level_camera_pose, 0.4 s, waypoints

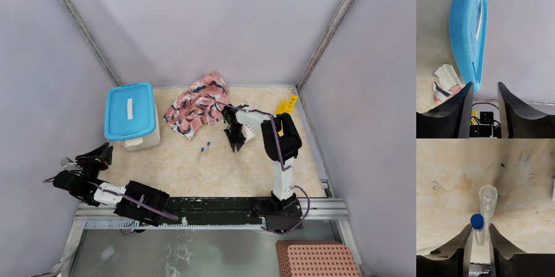R 116 834 398, -1 100 -8, 96 3 26, 17. L -446 644 323, -5 7 100, 1 -100 7, 28. Camera 859, -3 87 48, 100 3 0
R529709349499600492596503526017 L388661331495507600501400507028

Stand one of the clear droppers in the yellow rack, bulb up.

R531711344504599483597500525000 L388661331495507600501400507029
